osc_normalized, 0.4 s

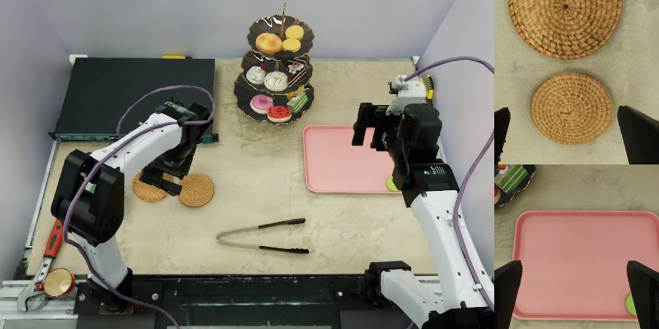R 331 -297 240, 90 -1 -44, -1 -100 0, 87. L 287 183 80, 8 40 -91, 97 -24 -2, 88. Camera -147 16 954, 47 -2 -88, -2 -100 1

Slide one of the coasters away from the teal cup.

[0.000, 0.000, 0.000, 0.000, 0.000, 0.000, -0.99, -0.007, -0.004, -0.241, -0.003, -0.003, -0.011, -1.00]
